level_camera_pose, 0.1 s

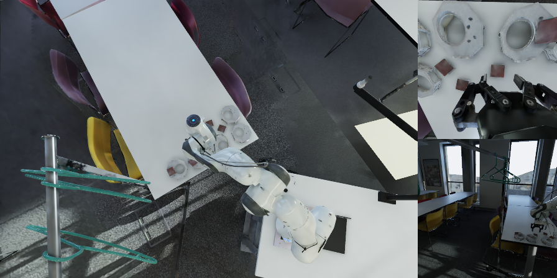R -74 1382 364, 1 100 -1, -84 0 -54, 74. Camera 1442, 0 97 26, 100 0 0
R482845341501600499416500446074

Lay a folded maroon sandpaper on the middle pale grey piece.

R481846341500600500415500447075
